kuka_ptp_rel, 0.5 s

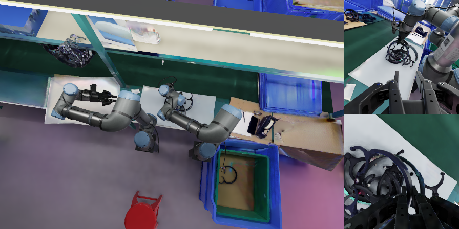R joints -29 -98 -114 -70 69 30, 410 24 130, 22 -35 -91, 49 -77 41, 13. L joints -8 -99 -92 -144 71 150, 255 482 326, 20 -89 -41, -88 -35 32, 34. Camera -108 0 1429, 27 4 -96, 16 -99 0

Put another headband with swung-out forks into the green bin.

R: PTP_REL {A1 1.33, A2 2.44, A3 0.05, A4 -9.67, A5 -4.63, A6 11.38}
R: GRIP(0.0)
L: GRIP(33.5)
